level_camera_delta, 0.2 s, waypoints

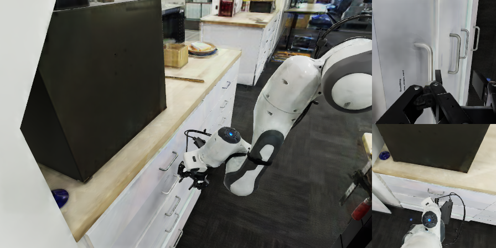R 0 708 589, -39 90 20, 81 44 -39, 46. Camera 467, 0 57 82, 100 0 0

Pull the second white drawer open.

R493508505497500495499
